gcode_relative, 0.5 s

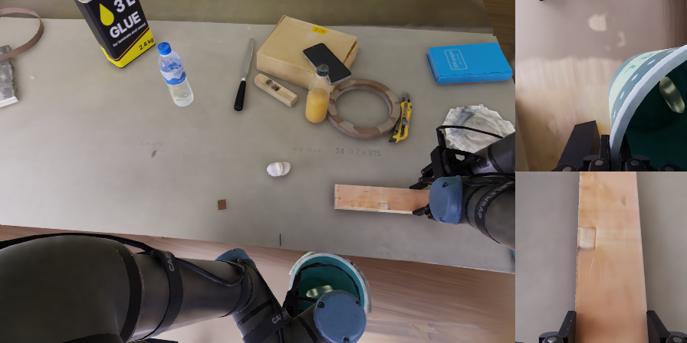R 435 -303 34, 2 40 -92, 100 -1 2, 60. L 135 -86 -70, 0 0 -100, 97 -22 0, 9. Camera 86 7 759, 48 10 -87, 10 -99 -5

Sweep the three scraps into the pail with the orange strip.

T1 G91 G1 X114.4 Y50.2 Z10.0 A0.0 B0.0 C0.0 S19.9
T2 G91 G1 X-1.5 Y65.6 Z-0.5 A-0.2 B0.1 C6.9 S0.0
